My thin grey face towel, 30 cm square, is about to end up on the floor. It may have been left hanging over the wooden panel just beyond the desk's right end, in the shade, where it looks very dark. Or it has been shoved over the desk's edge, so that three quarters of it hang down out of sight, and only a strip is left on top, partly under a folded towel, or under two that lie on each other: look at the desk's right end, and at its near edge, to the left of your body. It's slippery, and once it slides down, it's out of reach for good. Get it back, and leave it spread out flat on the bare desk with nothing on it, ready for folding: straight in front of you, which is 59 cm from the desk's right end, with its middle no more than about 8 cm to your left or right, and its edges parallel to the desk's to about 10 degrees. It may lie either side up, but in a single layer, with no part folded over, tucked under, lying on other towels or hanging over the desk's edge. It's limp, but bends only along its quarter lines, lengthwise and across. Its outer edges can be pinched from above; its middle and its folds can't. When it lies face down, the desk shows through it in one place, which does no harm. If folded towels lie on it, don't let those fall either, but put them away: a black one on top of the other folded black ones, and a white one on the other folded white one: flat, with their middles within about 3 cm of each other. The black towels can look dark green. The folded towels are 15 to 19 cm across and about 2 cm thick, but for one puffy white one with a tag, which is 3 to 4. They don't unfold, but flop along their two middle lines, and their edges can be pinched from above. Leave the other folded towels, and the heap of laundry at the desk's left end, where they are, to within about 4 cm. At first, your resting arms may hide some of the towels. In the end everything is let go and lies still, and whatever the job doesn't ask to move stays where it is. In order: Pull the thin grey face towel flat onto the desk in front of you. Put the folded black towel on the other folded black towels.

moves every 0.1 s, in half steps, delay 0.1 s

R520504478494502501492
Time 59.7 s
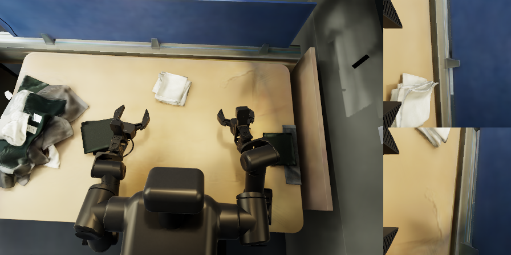C573 R549768359491560580599500511108e564760239 L434771363519528594598500480108e414761217

R542508455490502499492
R555506448488504499493
R539504466492502499500
R549504467492504497491
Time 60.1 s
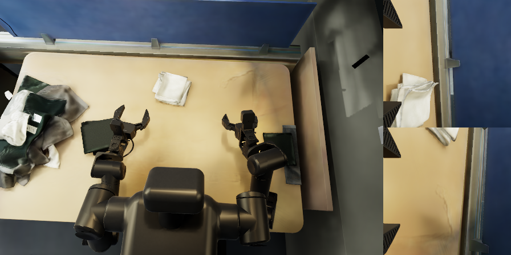C573 R555769351491565576599501511100e567759236 L434771363519528594598500480108e414761217

R549510455488504497492
R567512447486506497493
R545508465492504499500
R545510465492504497491
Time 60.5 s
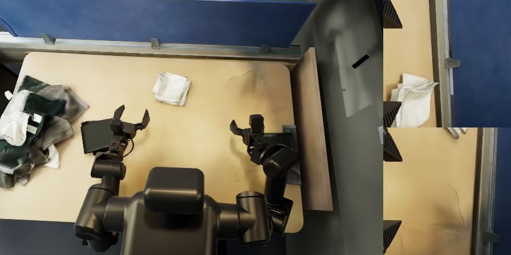C573 R563771343493570571600502509092e577755232 L434771363519528594598500480108e414761217

R546510455488502499492e549470467
R563512447486504497493e556462460
R545508465492504497500
R540508464492504497491
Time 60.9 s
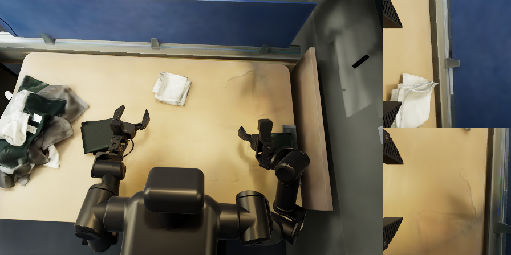C573 R572772334494575566600502507084e586750226 L434771363519528594598500480108e414761217

R543508453488504499492e544458457
R559510446486504497493e557444446
R544510461490502497500
R538510462492502499491
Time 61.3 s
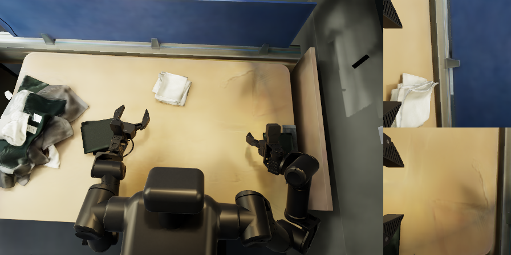C573 R580774326496580560600501505076e593743219 L434771363519528594598500480108e414761217

R543510453488504499492e532454456
R557510446486504497493e539440450
R542508461490502497500
R540508462492504499491
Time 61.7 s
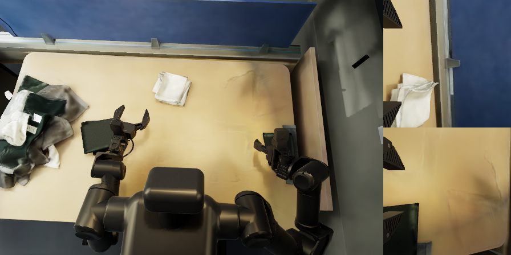C573 R588775318497584555600502503068e598735212 L434771363519528594598500480108e414761217

R543508451488502499492e518454462
R556510444486504497493e523442455
R538508462490502497500
R538508462490504499491
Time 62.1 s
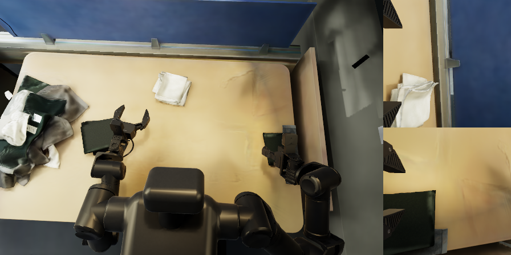C573 R596777309498587549600501502060e601727206 L434771363519528594598500480108e414761217

R543508453488502499492e511456469
R557508446488504497494e512444463
R538508460490502497500
R536508462490502499491
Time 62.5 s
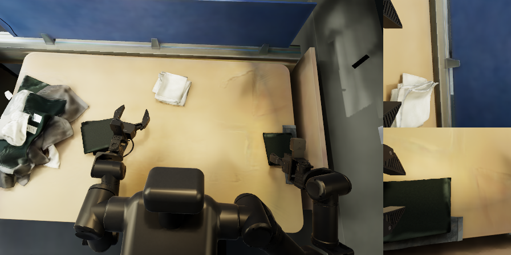C573 R604778301499591542600501500053e603720200 L434771363519528594598500480108e414761217

R543508453488502499491e507452473
R553506448488504497493e509438469
R536506460490502497500
R529506467492502499491
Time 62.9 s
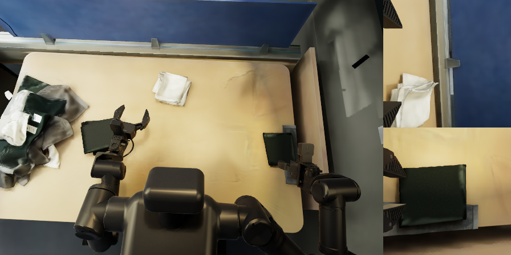C573 R612780292500594535600501498044e604712196 L434771363519528594598500480108e414761217

R527504471494502501491e506454485
R527504473494502499493e508444485
R523506473492500499500
R518506478494500499500
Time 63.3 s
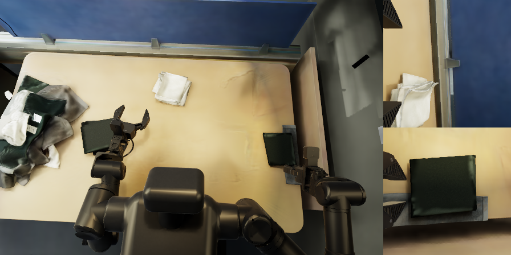C573 R617780287501595532600500497036e605705193 L434771363519528594598500480108e414761217

R515502486
R511502489496502500500
R511500489e504486500
R511500489e502484498
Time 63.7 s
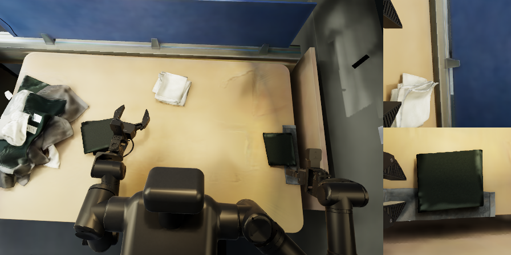C573 R620781284501596529600500496036e605703193 L434771363519528594598500480108e414761217

R511502489498500500500
R507502491
R504500498
hold
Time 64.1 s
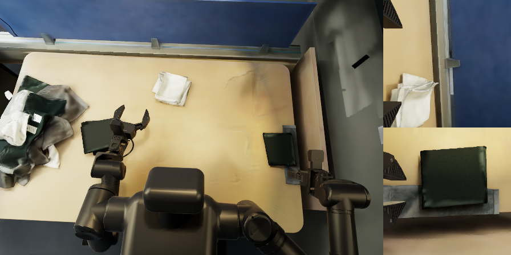C573 R621781282501596528600500496036e605701192 L434771363519528594598500480108e414761217

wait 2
R496524500498500500500
R492544499
R488546497
R490538497498500500500
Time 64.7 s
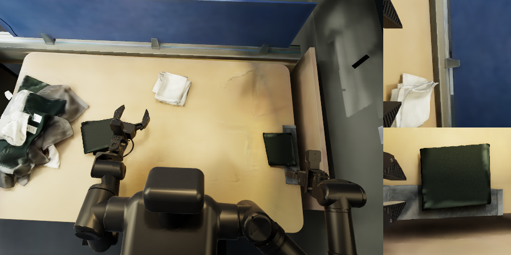C573 R621786282501596527600500496036e605701193 L434771363519528594598500480108e414761217

R494534499
R494530499496500500500
R496522498
R494514501
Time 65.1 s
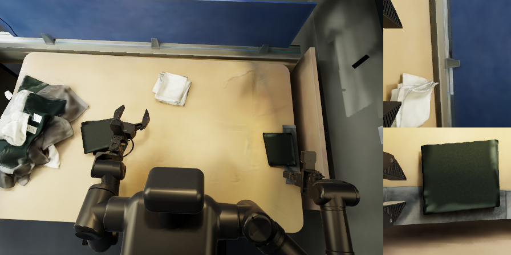C573 R620792282501597526600500496036e605703193 L434771363519528594598500480108e414761217

R498508500e496512500 Le500500500
R500510502
R498514500
R496516498
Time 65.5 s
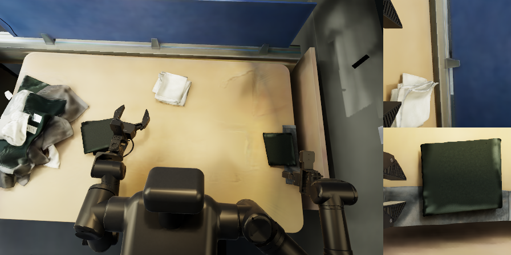C573 R620794282502597525600499496036e605704194 L434771363519528594598500480108e414761217

R496510498e502506504 Le500500500
R498510500498500500500e505502508
R500510500
R498506500498498500465
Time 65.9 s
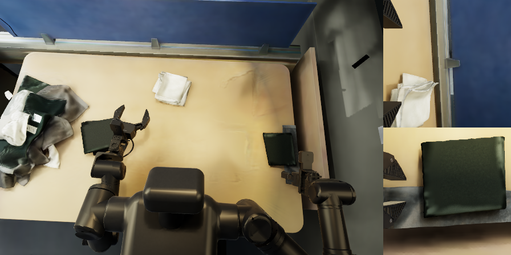C573 R619796282502597525600500496036e605705194 L434771363519528594598500480108e414761217

R498502498498500500465
R498502500498500500474
R500502500500500500493
R500502500500500500493
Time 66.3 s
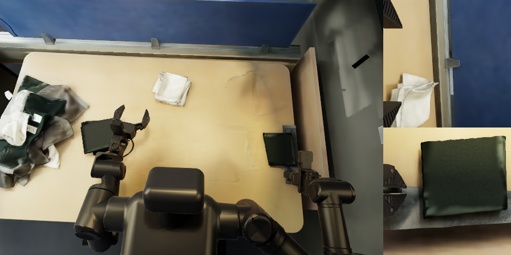C573 R619797282502597524600499496008e606705195 L434771363519528594598500480108e414761217

R498500498500500500493
hold
hold
hold
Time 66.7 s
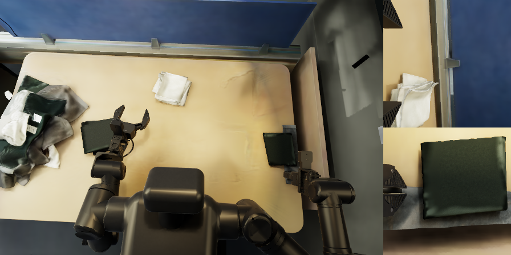C573 R619797282502597524600499496008e606705195 L434771363519528594598500480108e414761217

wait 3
R493492513
R486484524
R484478536 Le462492502
R480478538 Le452490503
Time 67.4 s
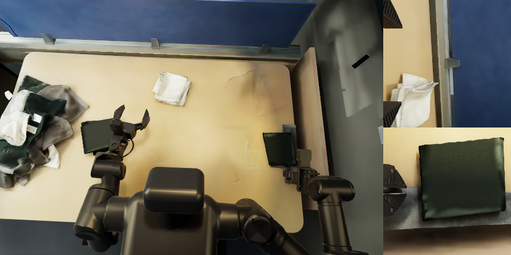C573 R618795284502597523600499495008e607706197 L434771364519528594598499481108e413761217

R480478538 L500504498
R484478536 L502504498
R465486528 Le462490504
R448492522 Le454488505
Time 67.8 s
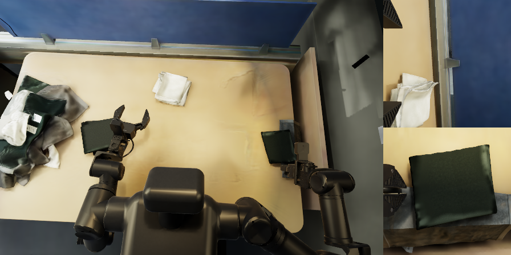C573 R614791290502597524600499495008e609707202 L435771363519528594598500480108e409760218

R435496517e508498515
R437496517
R463498508e503506510 Le478494504
R478500522 Le474492505
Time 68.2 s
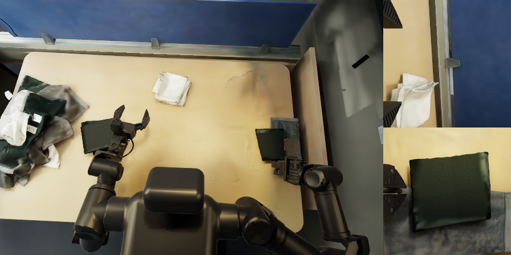C573 R603790293502597524600499496008e611708206 L434771363519528594598500480108e405759218

R491500525e508506521 Le482494504
R488500535
R492500523e508504523 Le490498503
R489498533
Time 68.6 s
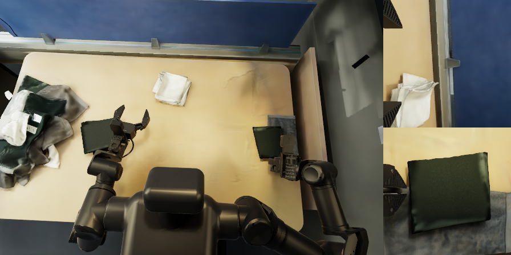C573 R600790298502597524600499496008e613708211 L434771363519528594598500480108e402758219

R484500542
R480498554
R487500534e512494535 Le488496503
R489500531
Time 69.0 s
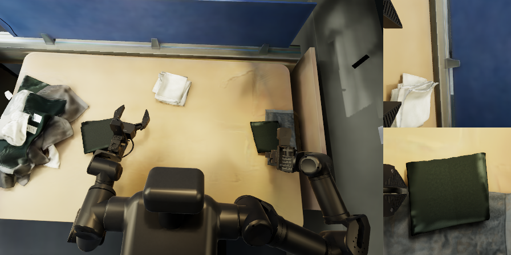C573 R597790305502597524600499496008e616706219 L434771363519528594598500480108e401758219

R469500527 L489500491490498501493
R448498524 L476498480482496502493
R435500513 L467486477480496504487
R435500511 L465488478480496504489
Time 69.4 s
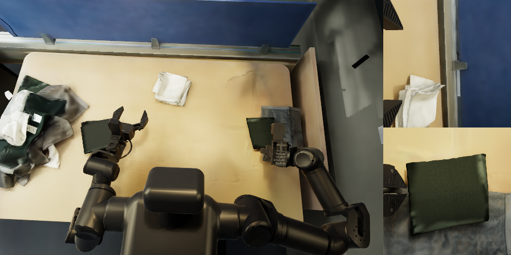C573 R590790310502597524600499495008e618704226 L432773361517537591598498482103e399757219

R455500527 L466486479480496504486
R472500543 L466486479480496504490
R486500554 L464482482482496504487
R487500552 L464484482482496504491
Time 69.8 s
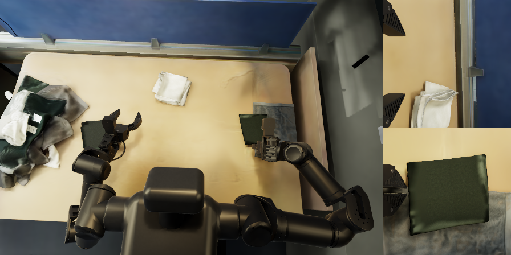C573 R582790316501597524600500496008e619698236 L426773355515553584599498484089e398758223

R485500550 L464484482482496504487
R487500552 L466482481482496504491
R487500552 L464482484482494504487e495506569
R487500550 L464482486482494504490e450484562
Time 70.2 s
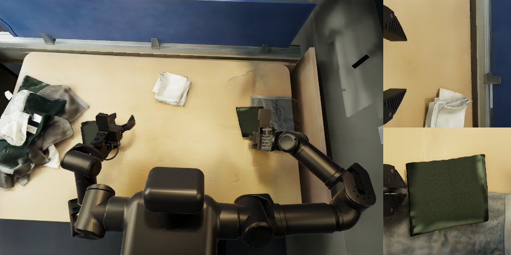C573 R579790326501597524600500496008e619689249 L420773349512565575599497487076e398760231

R480512504501498508493 L454488487481494506487
R474522461502500516493 L454494481478494504490e413452537
R477520454500502516493 L465496488484496504493e425454516
R475512456500500516493 L465498488484496504490
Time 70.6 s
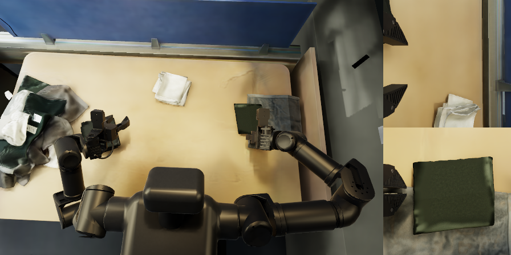C573 R575793325495597524600506496008e619689250 L414770346509574567599498490063e387754240

R471512451502500518493 L471502477480498504492
R476510460499500514493 L474502485486498503494e427434496
R473504459501500510493 L478502486486498503491e431430493
R470500449501500508493 L478502478482498504492
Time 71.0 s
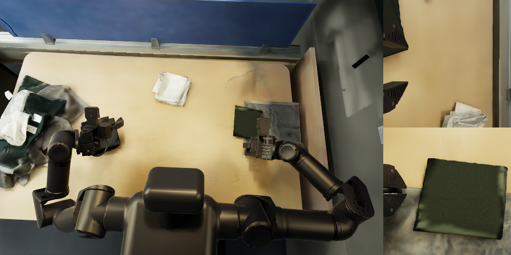C573 R570795317486596524599515497008e620697239 L409770343507581559600497492055e374743240

R468502445501502508493 L478502482484498504494
R486500477 L487504491492498503490
R495498494 L496502498498498502492e488482499
L498500498500500500494e490486497
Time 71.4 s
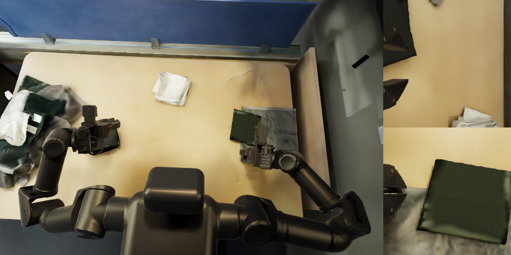C573 R566796309482595525598519496008e619702229 L406770340505585552600498494046e367735241

hold
hold
hold
hold
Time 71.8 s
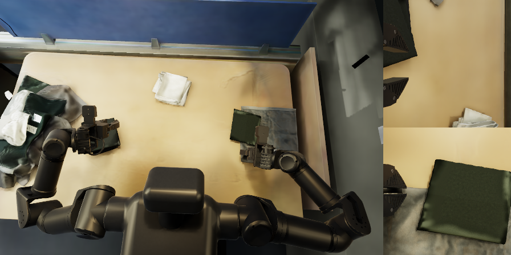C573 R566795309482595525598519496008e618703229 L406771340505585552600498494042e366734240

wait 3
Re493524495
Re486552485
R498500504e478568482
R497500506e474572485
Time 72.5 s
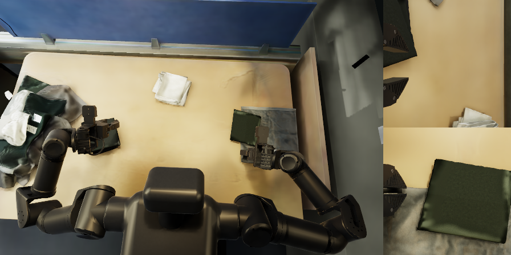C573 R566795309483595525598519496008e617708227 L406770340505585552600499493042e366734240

R494500505e475562491
R492500503
R492500501
R496502498
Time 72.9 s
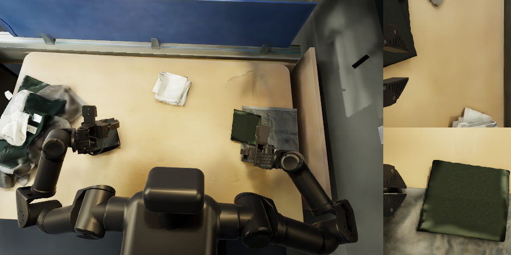C573 R566795309483595526598519495008e614714225 L406770340505585552600498493042e366734240

R496502498
hold
hold
hold
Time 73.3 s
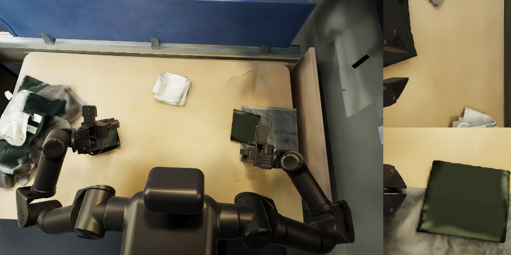C573 R566795309483595525598519496008e614716225 L406770340505585552600498493042e366734240

hold
hold
hold
R471500491
R442500484498498502493
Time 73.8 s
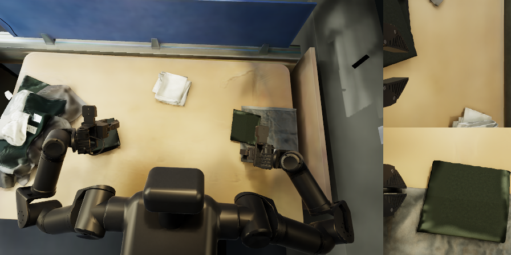C573 R565795309483595525598519496008e613717225 L406770340505585552600498493042e366734240

R434500483
R438498486
R430498483500500502493
R434498483
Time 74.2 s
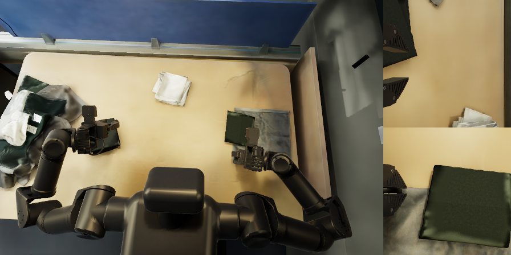C573 R554796306482595525598520496008e613719227 L406770340505585552600498493042e366734240

R434498485500498504493
R430498485
R432498485
R430496487501498506493
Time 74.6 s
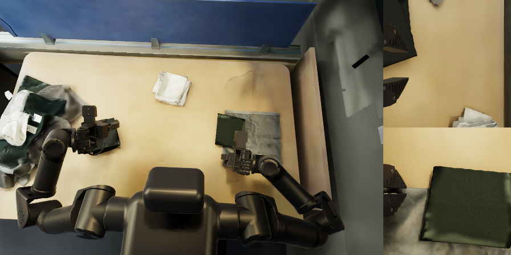C573 R541796303481595524598521496008e610725229 L406770340505585552600498493042e366734240

R427496490
R423496490
R419496491
R419496491503500506493
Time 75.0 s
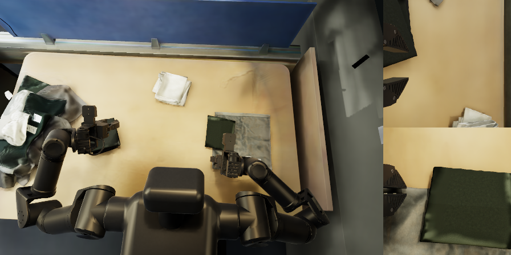C573 R528796300480595524598522496008e603735232 L406770340505585552600498493042e366734240

R425496492e464540522
R427496492e463536528
R425496494
R443496494
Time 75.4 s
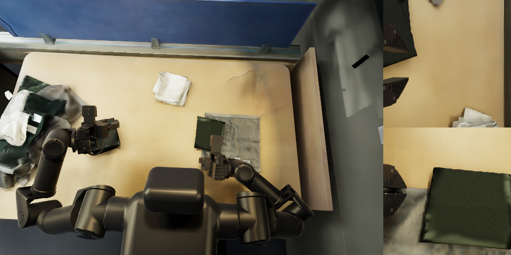C573 R514796298478594525597523496008e595744236 L406770340505585552600498493042e366734240

R443498496
R439500496500500502493e459528528
R439498494e471518531
R445498498
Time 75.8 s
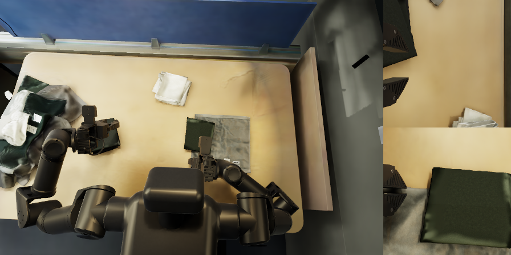C573 R502795297477594525597525496008e585751239 L406770340505585552600498493042e366734240

R436500499
R437498495
R437498495e483498566
R434500499
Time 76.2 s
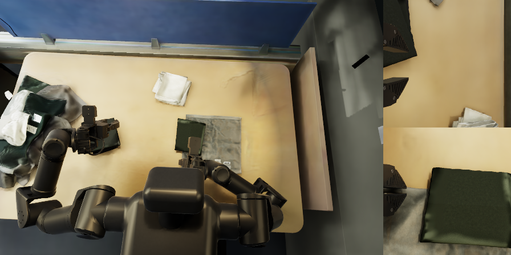C573 R490795296476594524597526496008e577754246 L406770340505585552600498493042e366734240

R441500498
R442498500502496500493e472486577
R432498499e458486579
R438498499
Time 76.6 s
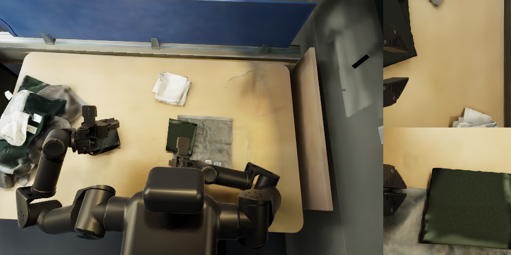C573 R477795296476594524596526496008e574751263 L406770340505585552600498493042e366734240

R438498501502498502493
R438498501
R439498496e445484552
R466498500e468482542
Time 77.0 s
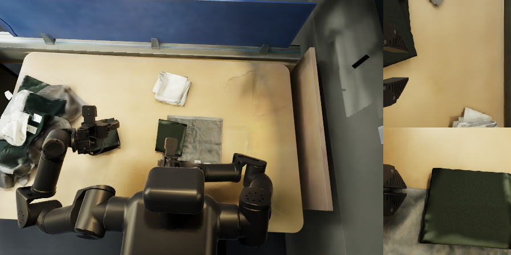C573 R465795295475594524596527496008e564750274 L406770340505585552600498493042e366734240

R472498501
R472500501
R470500499
R476500501
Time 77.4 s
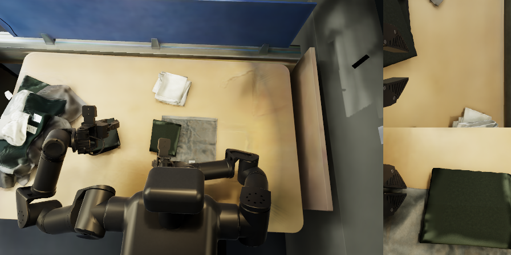C573 R459795295475594524596527497008e557748280 L406770340505585552600498493042e366734240

R480498500e480488520
R484498500e484486522
R484498502
R484500502
